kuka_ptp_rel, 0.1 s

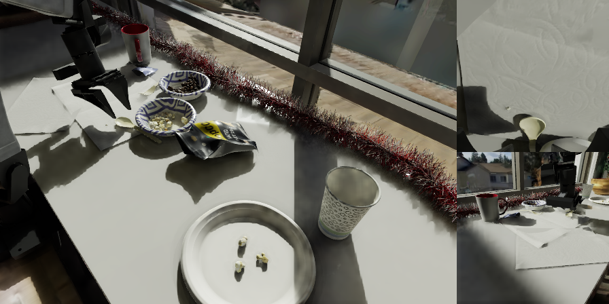R joints 34 105 77 -70 18 -69, 287 85 46, 6 -32 -94, 97 24 -2, 45. Camera 58 -543 476, 51 53 -67, 74 -67 3

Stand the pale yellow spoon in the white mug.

PTP_REL {A1 0.19, A2 0.55, A3 -0.36, A4 0.43, A5 0.33, A6 0.25}
GRIP(45.7)
